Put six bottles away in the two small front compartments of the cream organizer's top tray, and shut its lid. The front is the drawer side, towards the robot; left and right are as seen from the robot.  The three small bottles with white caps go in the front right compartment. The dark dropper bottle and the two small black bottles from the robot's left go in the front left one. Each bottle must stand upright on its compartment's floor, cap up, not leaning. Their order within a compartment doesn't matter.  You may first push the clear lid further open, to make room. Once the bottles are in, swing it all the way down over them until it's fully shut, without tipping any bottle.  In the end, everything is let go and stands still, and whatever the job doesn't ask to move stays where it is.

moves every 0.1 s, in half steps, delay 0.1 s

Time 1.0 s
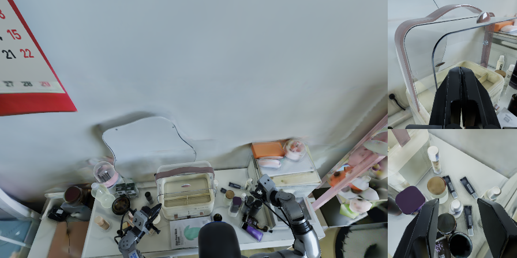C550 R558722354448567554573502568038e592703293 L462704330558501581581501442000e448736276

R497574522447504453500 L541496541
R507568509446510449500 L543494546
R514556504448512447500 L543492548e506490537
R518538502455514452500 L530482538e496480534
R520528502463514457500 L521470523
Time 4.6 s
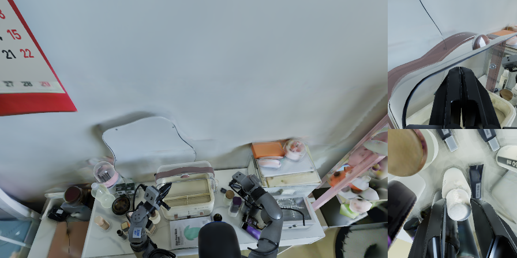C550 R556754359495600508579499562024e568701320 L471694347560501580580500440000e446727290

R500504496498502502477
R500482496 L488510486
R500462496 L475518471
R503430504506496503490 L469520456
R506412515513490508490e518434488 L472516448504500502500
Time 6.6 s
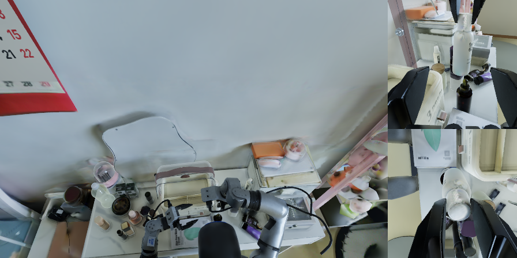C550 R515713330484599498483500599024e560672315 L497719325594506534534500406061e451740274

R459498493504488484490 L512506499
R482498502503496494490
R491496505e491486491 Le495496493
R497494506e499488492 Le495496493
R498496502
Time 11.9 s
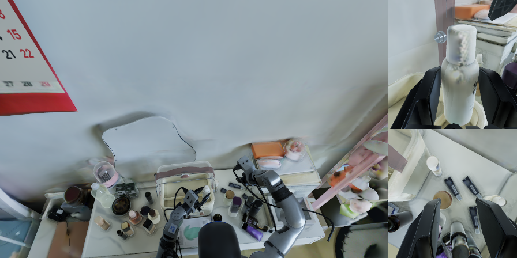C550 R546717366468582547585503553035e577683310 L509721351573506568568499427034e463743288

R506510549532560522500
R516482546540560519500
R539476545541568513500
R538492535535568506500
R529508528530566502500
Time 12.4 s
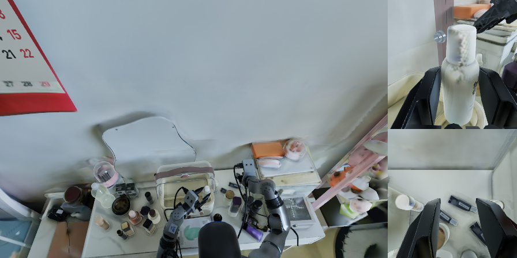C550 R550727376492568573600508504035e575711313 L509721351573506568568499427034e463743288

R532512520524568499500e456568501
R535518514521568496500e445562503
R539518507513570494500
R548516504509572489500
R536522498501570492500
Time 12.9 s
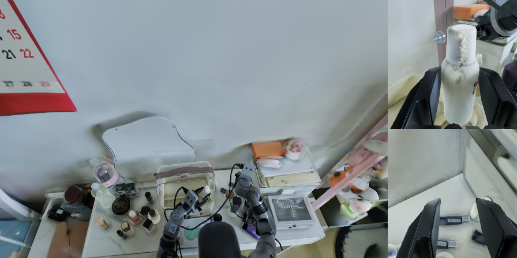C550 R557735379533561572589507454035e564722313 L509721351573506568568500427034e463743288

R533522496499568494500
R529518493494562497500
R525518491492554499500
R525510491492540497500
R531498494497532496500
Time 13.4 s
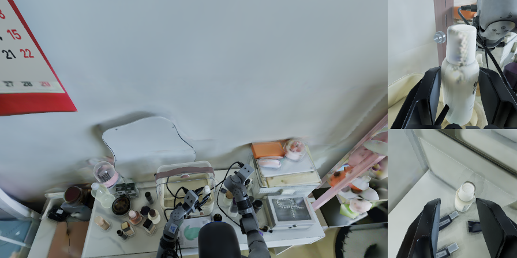C550 R561741377558565549563502422035e551724316 L509721351573506568568500427034e463743288

R510492499502514496500
R501486504506504497500
R499480508508500497500
R495482507506498497500
R495482507506498497500
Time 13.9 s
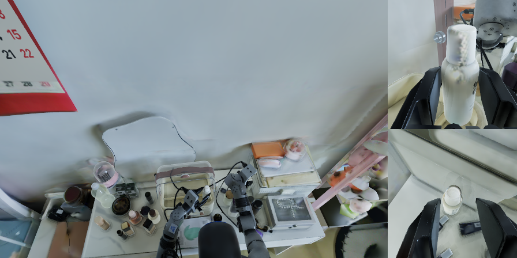C550 R564743376564566539554498416035e549723317 L509721351573506568568500427034e463743288

R493480507508496497500
R493484507506496499500
R496490503
hold
hold
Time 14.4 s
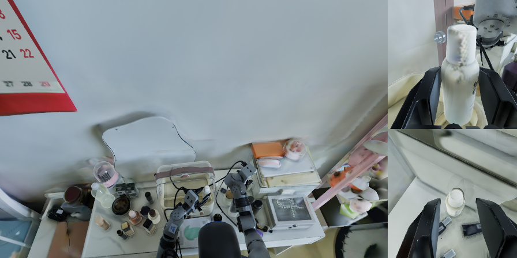C550 R564741377564564542555501416035e549723317 L509721351573506568568500427034e463743288

hold
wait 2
R508514503 L500510500
R515530506 L500518500
R523552509 L500526500
R529562512 L500526500
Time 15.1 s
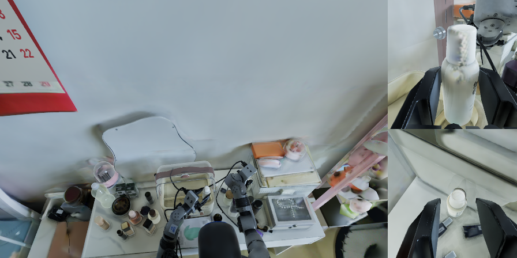C550 R564743377563565543556501417035e549723317 L509723351573506568568499427034e463744286

R527552511 L504528500
R523542507 L506532501
R518532504e492502499 L508532499
R516526504e490500499 L508528499
R514518502 L506522499
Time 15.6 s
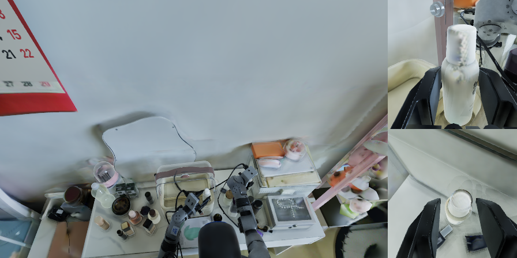C550 R569754380563565542556500417035e550724316 L510731351573506568568500427034e464745282

R508506503 L504518499
L502510498
L502504498
R500500500502500498465 L502504498498500500514
R500498500502500498465 L500504498498500500510
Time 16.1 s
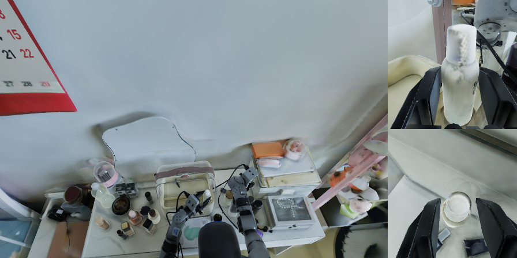C550 R569755380564565542555500417024e549724316 L510733351573505568568501427035e464746281

R500500500502500498477 L500504498498500500507
R502500500500502498477 L500504498
R502502498500502500477
hold
R490480499 L486498484
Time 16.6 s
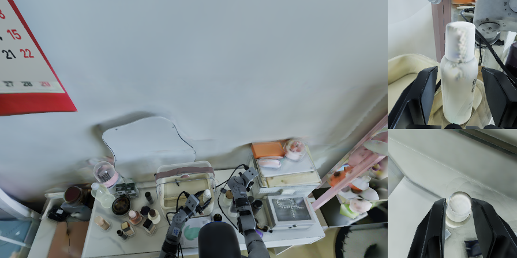C550 R570754380564564542555501416024e549724316 L510733351573506568568500427043e463746279

R480462496 L473494471
R476454497500492498490 L459484453500504502500
R474450501502484496490 L455478442500510502500
R475454505505466491490 L459462426498530504508
R475460503508450487490 L464450419495546507508
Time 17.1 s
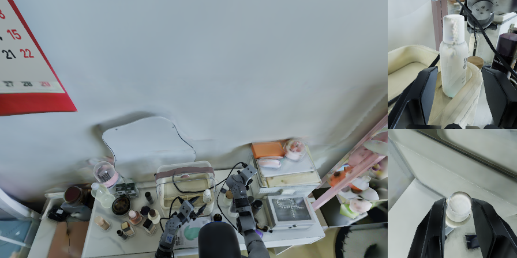C550 R566746380562561548561500421024e550725315 L502731341577510563563500422047e457743274

R471458505510438483490 L473440420495552505513
R465452506514432486490e531528474 L483438425496550501509
R459454503514428488490e535520476 L491450444496536500505
R462458497511430489490 L493462461496526501500
R463458491511430491490 L494480481498512502500
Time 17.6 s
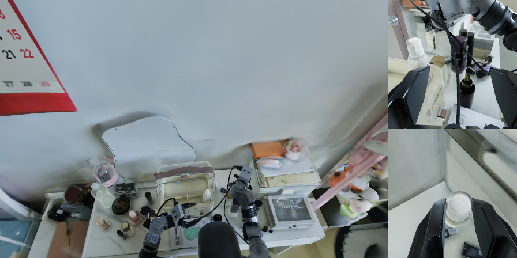C550 R560738380540551576589496455024e556730310 L499721327592515535536501407059e447736275

R453464486509428495490 L495490493
R452466480506428499490 L496496500
R451466474506428501490 L496496501
R450466466502428502490 L496496501
R453464458501430504490 L496498501
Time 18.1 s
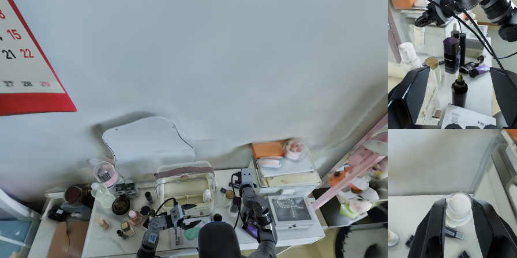C550 R552730377497544590599492507024e571728306 L499719325594515531531500405060e446735276

R452462448499430506490 L496498501
R453460438497432506490 L498500502
R453454426496432503490
R454452418494432503490
R452456412492432501490
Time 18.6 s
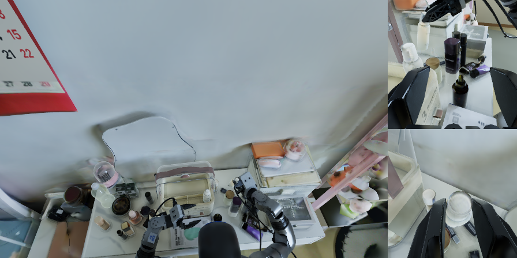C550 R540722363451546574581492558024e583718302 L498719325594515532532500405060e446734276

R448458411492434499490
R444460415492434497490
R441464418492434497490
R440474428491436495490
R441482436491438493490
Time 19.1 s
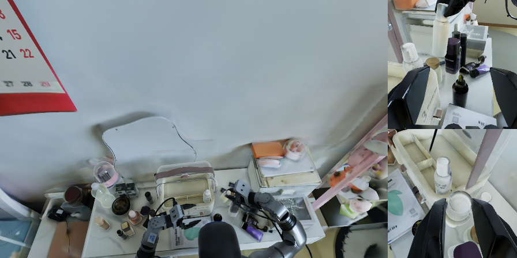C550 R527714343423553535538495592024e587708302 L498719325594515532532500405060e446734276

R442490447491442489490
R443496455491446489490
R444500465491450489490
R449504474493456489490
R462502485495468491490 Le493492495
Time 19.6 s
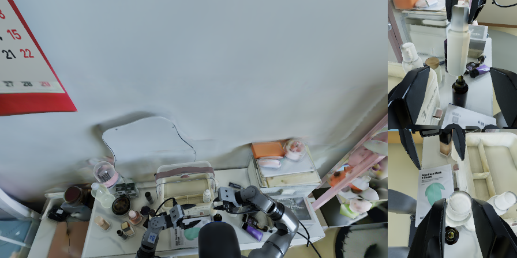C550 R512713330422562494491497600024e580701312 L498719325594515532532500405060e446734276

R473500493497478496490 Le493492495
R488494503498492502490
R495490507
R499486510499504506490
R499486510499504506490
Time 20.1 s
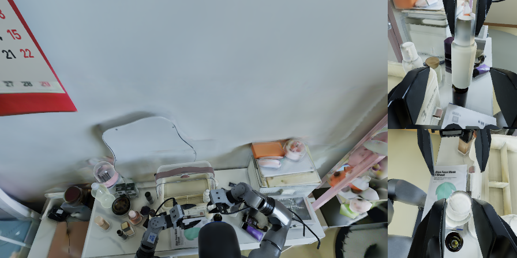C550 R508715327427566482476500597024e575699316 L498719325594515531532500405060e445734275

R499486510499504506490
R499488508501502506490
R500492504
R500496502
hold
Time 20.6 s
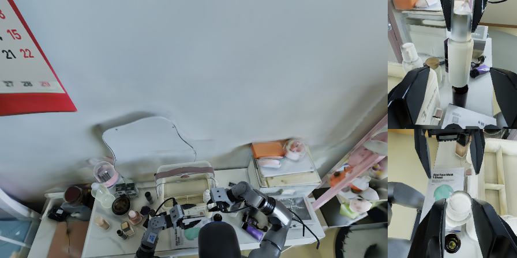C550 R508713328425564483477499597024e575699316 L498719325594515532532500405060e445734275

hold
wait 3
L521500507500500498493
L545500512500500498493
L559502513498502500495
L561508512
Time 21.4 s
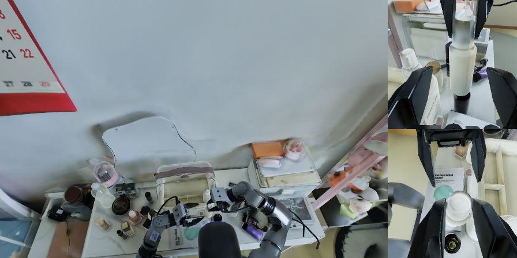C550 R508713328425564483477500597024e575699316 L503718327594514532532501405053e446734278

L549512510
L537512507
L520508504
L510504503
L504502500502498500460
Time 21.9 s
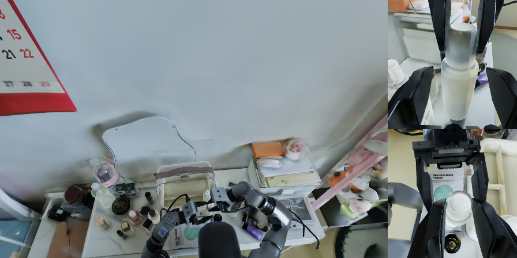C550 R508713328425564483477500597024e575699316 L511720329594515531531499405052e450736284

L502500500502498500460
L502498500502500500463
L502498500502500500468
L500498500502500500468
L500498500502500500468
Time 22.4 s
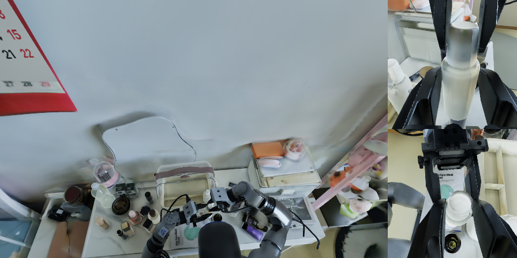C550 R508713328425564483477500597024e575699316 L511720329594515531532499405033e450736284

R498500500500500500514
R498500500500500500513
R498500498500500500511
hold
hold
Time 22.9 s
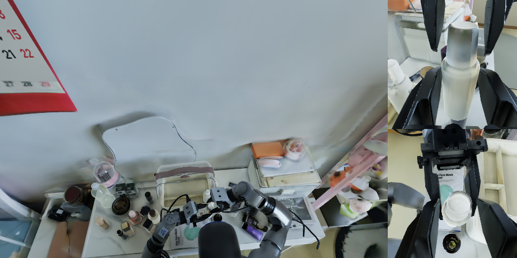C550 R508713328425564483477499597036e575699316 L512720329594515531532499405033e450736284

hold
hold
R512484503
R526468505
R546458518501508494500 L486494518500494498490
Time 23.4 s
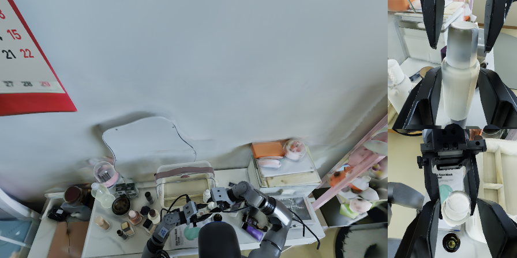C550 R509712329425564483478499597036e575698315 L512720329594515531532499405033e450736285

R559456525503516490500 L472488535499488496490
R559476542503524490500 L452484565495472493490
R554498551503526492500 L442482582491458493490
R540528571502526498507 L449498584496458500490
R531548588504526502507 L464514576501466506490
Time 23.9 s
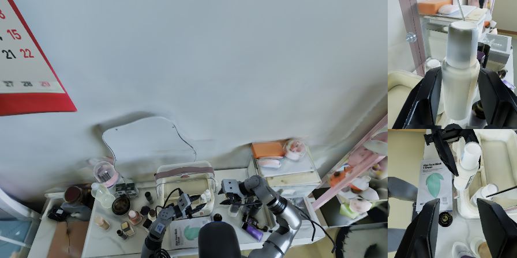C550 R521707337427568496493498600039e579693312 L503716342586512549550496413033e450735287

R517560605501526506505 L481528556503478508490
R510560612501526506500 L491534537501490504490
R504564613499530506500 L498524518
R505568611498534504500 L499512508
R502568595498532502500
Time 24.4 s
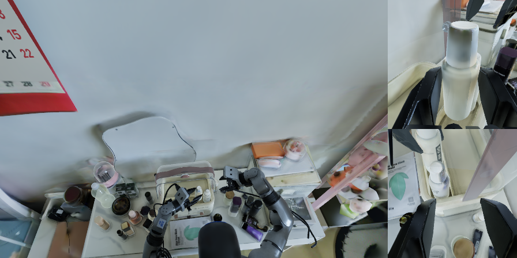C550 R522719358423564508510500599044e575700316 L500721350581514557558499419033e451735288

R502566581500530500500
R499556560502524498500
R498554546502520498500
R498550534502516498500
R496548530502514496500
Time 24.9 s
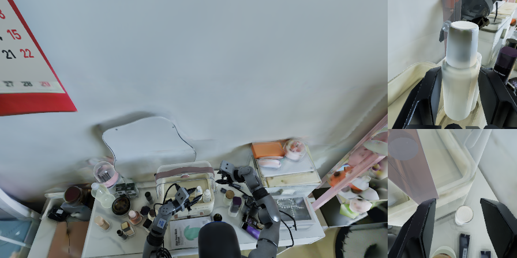C550 R520732372426563522530502595044e567706320 L500722350581514557558499419033e451735288

R495540524502512496500
R496534520502510496500
R499520510502506498500
R500508504
hold
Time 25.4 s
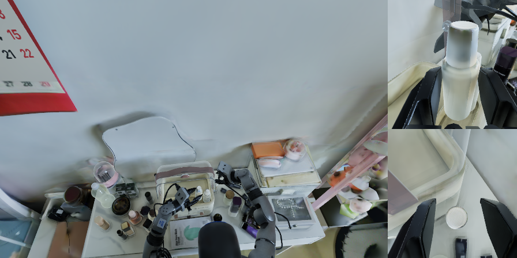C550 R519740376428564528538501593044e563709320 L500722350581515557558499419033e451735288

hold
hold
hold
hold
hold
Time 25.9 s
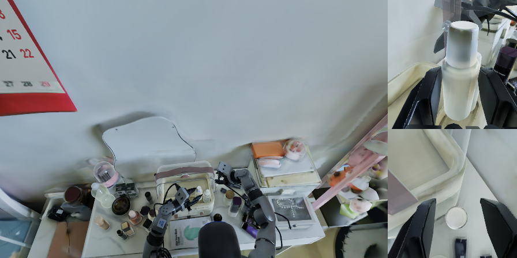C550 R519740376428564528537500593044e564709320 L500722350581515557558499419033e451736288

hold
R502518502 L500510500
R504534500 L500518500
R504554500 L500526500
R500564500 L502528500
R500556502 L502532500
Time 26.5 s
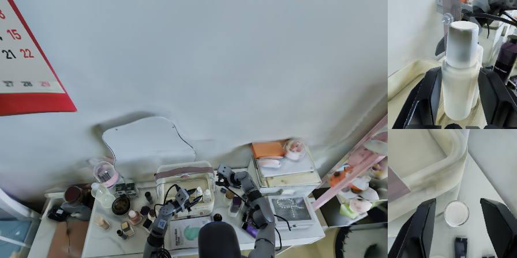C550 R519748376428564528537500593044e563712320 L500725350581515557558499419033e452737286

R502544502 L504534500
R502534502 L504534500
R500530500 L504532499
R500520498 L502526498
R500510498 L502522498
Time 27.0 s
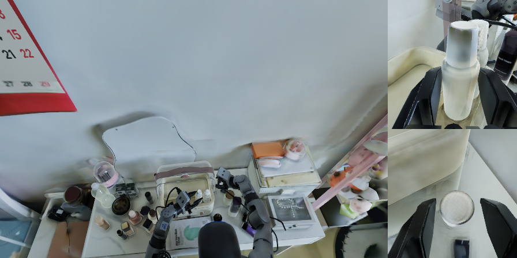C550 R520755377429563530538499593044e560715319 L501733350580515557558499419033e453739283

R499506496 L502512498
R499506496 L502506498
R497504496498498498460 L502504498500500500514
R498504498498500498460 L502504498500500500510
R498504498498500498471 L502504498500500500507
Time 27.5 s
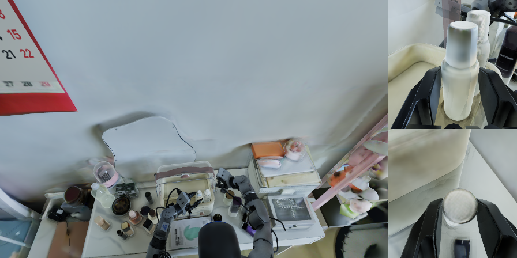C550 R520755377429563529537499593030e560715319 L501734350581514558558500419038e453740282

R498504498498500500471 L500504498
R500504498498500500471
hold
R500482498 L485498488
R500462498 L472494478
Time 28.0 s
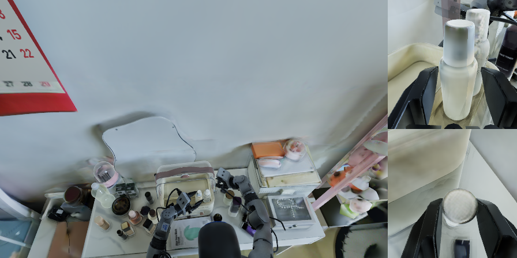C550 R520755377429564529538500593030e560715319 L501734350580515558558500419042e453740281

R503432490500494502490 L456488468
R504412486501490506490 L450484464502502500500
R508394469503484510490 L459478455502508500500
R508390449503478512490 L472470448502514502500
R511392425501472510490 L499452439504526500510
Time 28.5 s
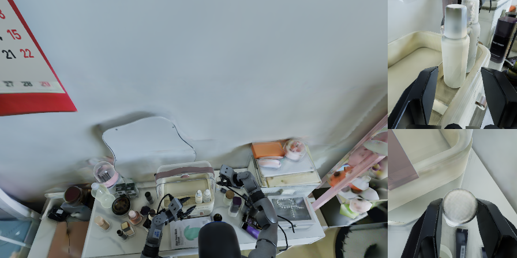C550 R524739372428565524532500595030e569709317 L491733341582517555555500417042e448737274

R510404404497468508490 L517440430504534499510
R505418390497466506490 L530440433502534496507
R500426381499466506490e551486460 L536446440499530496500
R489434376500464504490e541490463 L530460455498522498500
R483434377503464504490 L522472466496516498500e499498512
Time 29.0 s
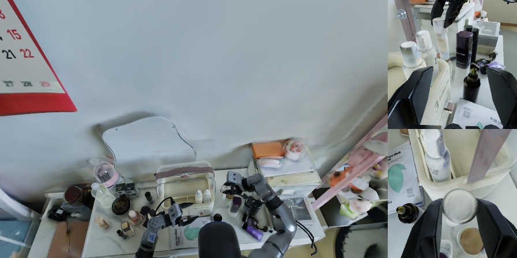C550 R526725351424565506511504599030e580704311 L496722329592515536537501407053e444733272

R465442393506466503490 L510488481498508498500e501502506
R449454405504468502490 L503494492
R432468433504470502490
R425480455504474502490
R438490478504482500490
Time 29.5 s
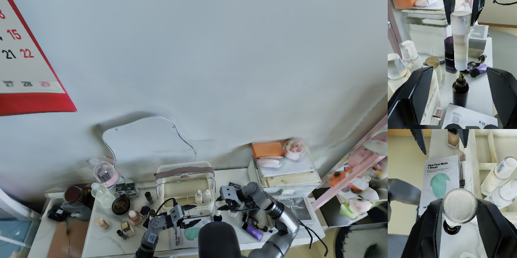C550 R513715330425564486482501598030e580701312 L499720326594515532532500405053e444733274

R457496491502490500490
R480498502
R491496505
R499492508
R499490506
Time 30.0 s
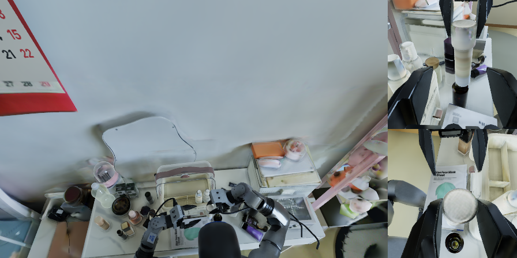C550 R508716327427565482477501597030e574701316 L499720325594515531532500405053e444732274

R499490506
R499490506
R500492504
R500494504
R500496502
hold
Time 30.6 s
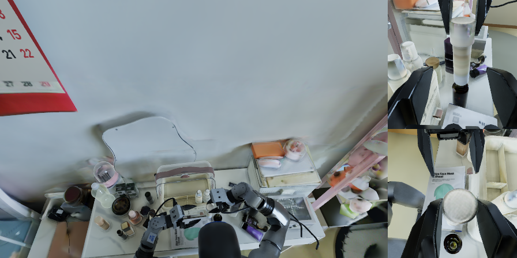C550 R508715328425564482477500597030e574701316 L499720326594515531532500405053e444733274

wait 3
L514504502498500500496
L530506506496500500500
L551508508494500499494
L561512510492502499500
L556514507494502499500
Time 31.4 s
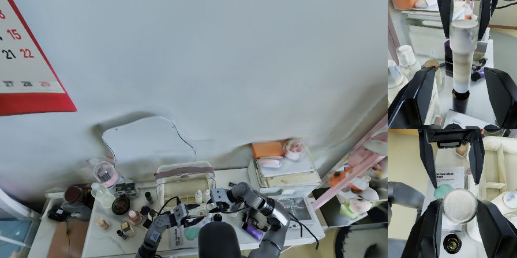C550 R508715328425564483477500597030e574701316 L505720328594514532533498405046e446734278

L546514506
L534510506
L528506505
L516506504
L508504501
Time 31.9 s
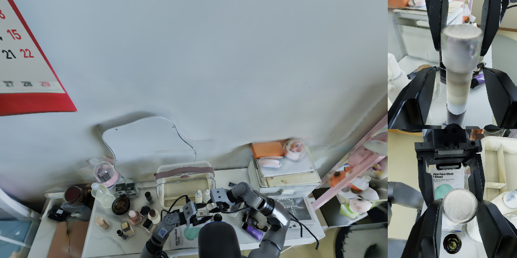C550 R508715328425564483477500597030e574701316 L512722329594514531532496405046e449736283

L504502500502500500460
L504500500502500500460
L504500500502500500470
L504500500502500500475
L504500499500500500475
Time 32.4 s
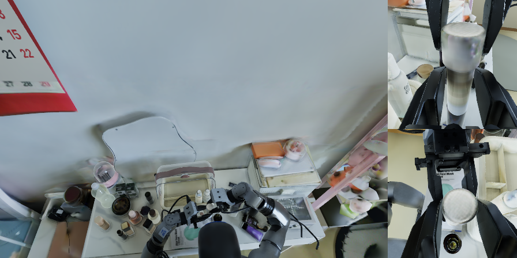C550 R508715328425564483477500597030e574701316 L512722329594515531532496405026e449736283

L502500498500502500475
R498500500500500500514
R498500500500500500514
R498500500500498500511
hold
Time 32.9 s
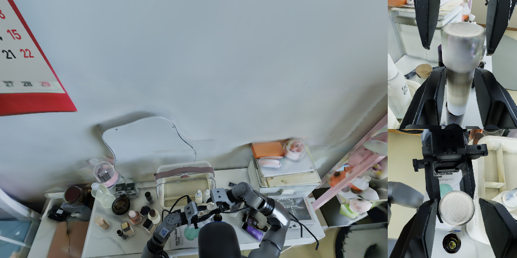C550 R508715329425564483478499598042e574701316 L513722329594515530531496405026e449736283

hold
hold
hold
R512486501 L482490512502496498490
R524470505 L467484522
R539460511499504512500 L441476539500484498490
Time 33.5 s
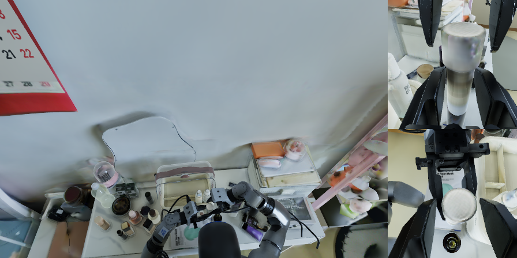C550 R509713328426565482477500597042e575701315 L511722330594515531532496405026e449735283

R547460514499506524500 L421470551498474500490
R555478513498508534500 L418478559500466500490
R557492509497510540500 L424486563504462500490
R560524501497520540495 L446504562506466503490
R559542495499526538495 L462516562505472505490
